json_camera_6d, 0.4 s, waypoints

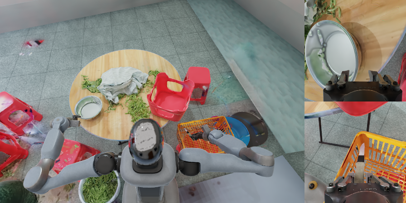R 336 296 1396, -38 18 91, 81 -41 42, 24. L -601 153 1353, -1 2 100, -7 100 -2, 45. Camera 1330, -1 -55 -84
{"right": {"position": [0.336, 0.296, 1.396], "rotation": [-0.446, -0.895, -0.011, 0.811, -0.409, 0.417], "gripper": 0.024}, "left": {"position": [-0.601, 0.153, 1.353], "rotation": [0.998, 0.068, 0.013, -0.068, 0.998, -0.016], "gripper": 0.045}}

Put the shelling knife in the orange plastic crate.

{"right": {"position": [0.337, 0.297, 1.396], "rotation": [-0.448, -0.894, -0.011, 0.811, -0.411, 0.418], "gripper": 0.000}, "left": {"position": [-0.594, 0.150, 1.356], "rotation": [0.997, 0.071, -0.007, -0.071, 0.997, -0.009], "gripper": 0.045}}
